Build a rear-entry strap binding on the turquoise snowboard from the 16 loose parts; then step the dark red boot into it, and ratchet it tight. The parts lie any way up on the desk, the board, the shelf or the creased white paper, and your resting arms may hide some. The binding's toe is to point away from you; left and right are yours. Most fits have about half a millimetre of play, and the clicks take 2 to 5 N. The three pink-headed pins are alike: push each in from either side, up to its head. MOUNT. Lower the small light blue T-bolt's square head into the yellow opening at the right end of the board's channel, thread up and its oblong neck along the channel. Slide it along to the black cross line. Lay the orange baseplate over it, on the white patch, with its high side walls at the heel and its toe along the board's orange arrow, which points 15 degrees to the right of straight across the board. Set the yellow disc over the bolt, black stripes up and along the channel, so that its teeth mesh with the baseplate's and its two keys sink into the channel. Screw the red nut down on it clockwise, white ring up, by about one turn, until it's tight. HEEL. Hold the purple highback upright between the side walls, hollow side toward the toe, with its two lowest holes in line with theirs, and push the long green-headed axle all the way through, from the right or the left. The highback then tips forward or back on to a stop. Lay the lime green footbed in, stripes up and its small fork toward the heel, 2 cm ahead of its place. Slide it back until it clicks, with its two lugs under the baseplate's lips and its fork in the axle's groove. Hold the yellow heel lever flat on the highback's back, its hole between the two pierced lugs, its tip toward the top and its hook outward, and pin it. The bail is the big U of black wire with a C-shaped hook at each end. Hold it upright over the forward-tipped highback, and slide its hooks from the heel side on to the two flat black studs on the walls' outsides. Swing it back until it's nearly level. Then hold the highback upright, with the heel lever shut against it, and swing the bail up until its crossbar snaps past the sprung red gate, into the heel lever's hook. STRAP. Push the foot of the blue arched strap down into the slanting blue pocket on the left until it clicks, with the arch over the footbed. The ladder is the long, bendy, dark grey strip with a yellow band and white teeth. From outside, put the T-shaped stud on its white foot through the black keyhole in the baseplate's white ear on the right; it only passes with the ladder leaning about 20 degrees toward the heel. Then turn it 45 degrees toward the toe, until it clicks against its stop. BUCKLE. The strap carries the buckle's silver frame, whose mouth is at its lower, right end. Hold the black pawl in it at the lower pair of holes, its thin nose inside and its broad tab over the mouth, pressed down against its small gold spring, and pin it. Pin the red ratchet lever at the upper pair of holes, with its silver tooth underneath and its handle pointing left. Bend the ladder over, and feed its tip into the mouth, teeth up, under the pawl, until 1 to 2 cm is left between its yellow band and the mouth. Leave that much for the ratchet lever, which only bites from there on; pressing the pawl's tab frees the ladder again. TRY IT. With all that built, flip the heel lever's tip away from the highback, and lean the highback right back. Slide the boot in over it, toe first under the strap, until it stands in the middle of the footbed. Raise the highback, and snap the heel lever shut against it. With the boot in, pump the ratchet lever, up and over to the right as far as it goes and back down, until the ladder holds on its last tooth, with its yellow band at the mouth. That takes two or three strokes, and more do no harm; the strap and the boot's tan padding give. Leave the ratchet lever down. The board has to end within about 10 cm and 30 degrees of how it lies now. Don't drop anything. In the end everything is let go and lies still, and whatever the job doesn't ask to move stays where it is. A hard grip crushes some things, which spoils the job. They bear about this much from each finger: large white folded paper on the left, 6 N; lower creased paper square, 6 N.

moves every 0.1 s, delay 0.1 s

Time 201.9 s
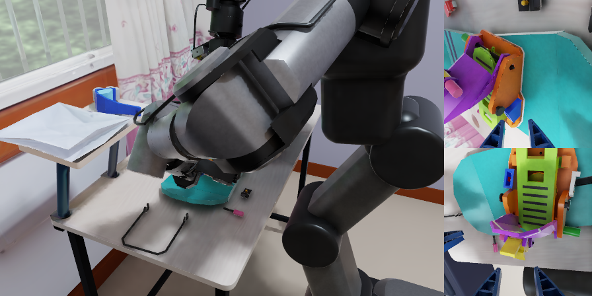C529 R500592488484589458557543570027e560519554 L485622441529569567459572444019e498539347

R549513500497506533500 L490505476485525527500
R558521494497506532500 L489504477484528525500
R563523491497507537500e614526483 L490503476484529522500
R570521486497508543500e648544451 L488503476483530520500
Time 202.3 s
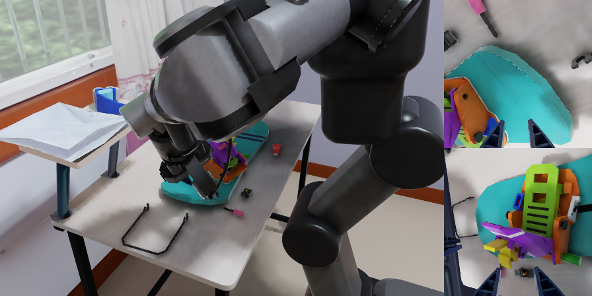C529 R509595491450578461543561567027e588518561 L481624432519588543420540454019e493530348

R583522485498510548500e696558380 L489504476481531518500
R585520492500512545500e697551340 L489503479481532514500
R586524510506517540500e684536307 L490503479480533512500
R582527525510518527500e654513324 L489503480480531509500e487508522
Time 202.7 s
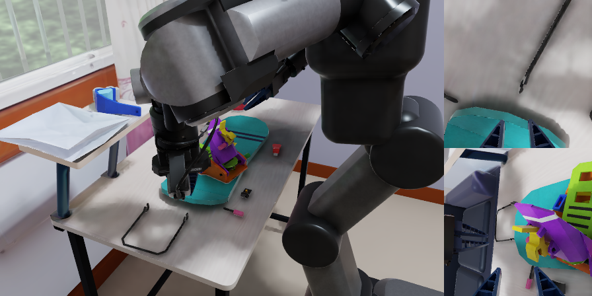C529 R514597481425547454514580558027e616537548 L475626420505600507400505497019e487528355

R577530528513516514500e617494350 L491503481481529506500e487507524
R564530522511511503500e577486385 L492503487486520504500
R547525513509506498500e547487417 L495502491490513503500
R535523509507504495500e528489445 L497501496495507501500
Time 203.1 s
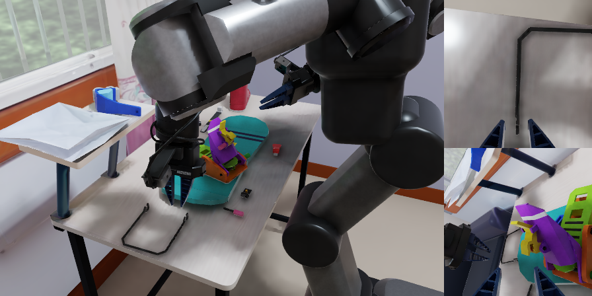C529 R527599485411531466504579561027e644542520 L472627412494598483405500532019e483530363

R519514507503503496500e512492474 Le497496504
R504503504 Le498495502
R499499502 L499501498
R499499501 L499501498
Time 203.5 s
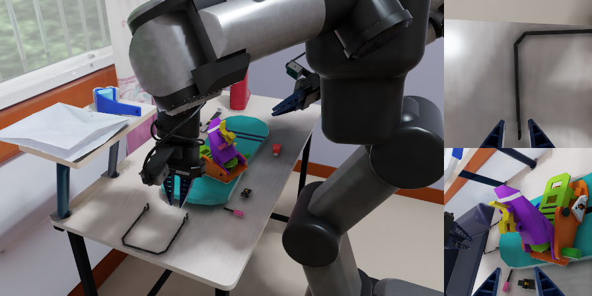C529 R534604487412536470509576565027e650540508 L472627412493598481407501537019e481530365

R499499501 L499500498
R499499501
hold
hold
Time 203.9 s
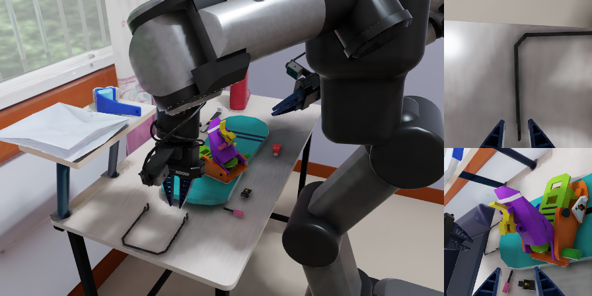C529 R534604487411536470509576564027e650540507 L472627412493598481407501536019e482530365

hold
L499509498
L498518496
L500531494501500500500
L500538492
L502535491e503513504
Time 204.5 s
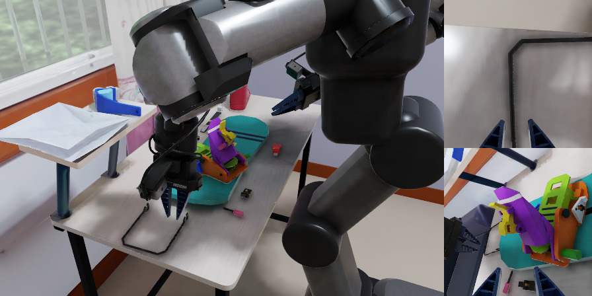C529 R534604487411535470509576564027e650540507 L470636410492598482407499536019e482533365

L501529494e502510505
L500518498
L501512499
L501506500501501500482
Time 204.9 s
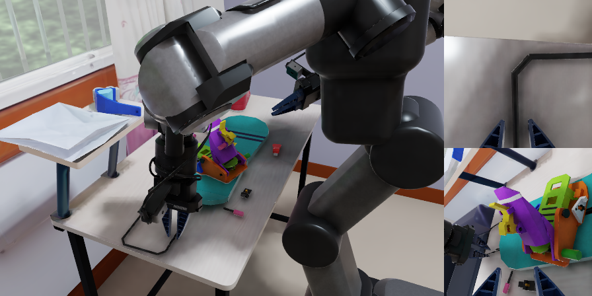C529 R534604487411535470509576564027e650540507 L469646407492598482407499535019e483538366

L502502500501501500482
L502501501500500500494
L501501501
hold
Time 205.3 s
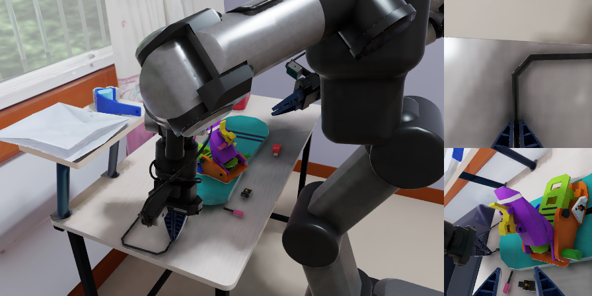C529 R534604487411535470509576564027e650540507 L469647407492598482407499536004e484538366

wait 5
R490493506500501502492 L501495501
R480486511500502504492 L501490501
R463470520501503509500 L499480500
R450458526501504512500 L498472501
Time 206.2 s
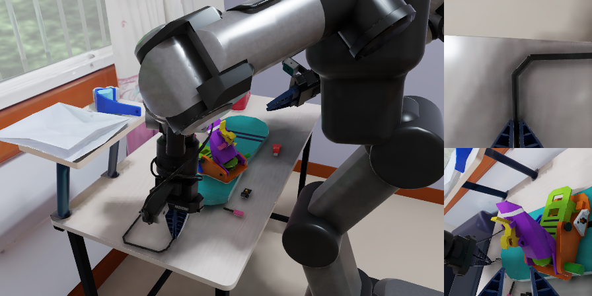C529 R528600491409532473508577564020e648542510 L470645407493598482407500536004e483536365

R443448527500504513500 L498467508504494500497
R443443524500503514500 L499465515507488500497
R444439520500501513500 L499463527511477498497
R446436517499501512500 L500462537515468496497
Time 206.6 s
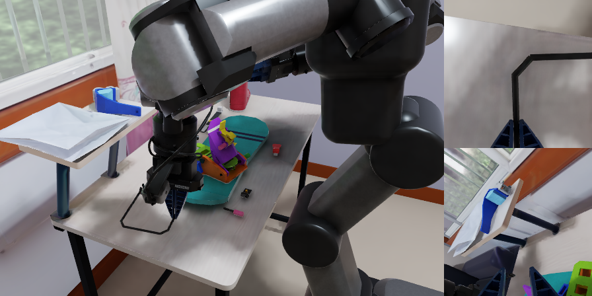C529 R509583501404518478500578563020e640549521 L471633410495599486404499527004e483530362

R448433509498500510500 L499461543517463494497
R449433504497499507500 L501461543517462492497
R449436496499497502500 L501462544515462489497
R449438491500496498500 L501462544514462486497
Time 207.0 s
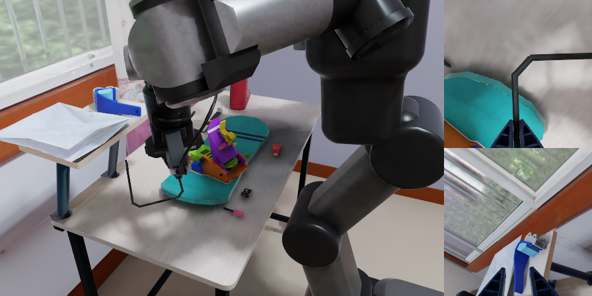C529 R485555508402506481493581558020e615543546 L473616429508599513406512468005e483525359

R455455484502495489500 L500461544513462483497
R459470482503495481500 L500461544512463481497
R473493480506494470500e436419505 L499461544511465479497
R483506478508492461500e435425494 L501461545511466477497e498510506
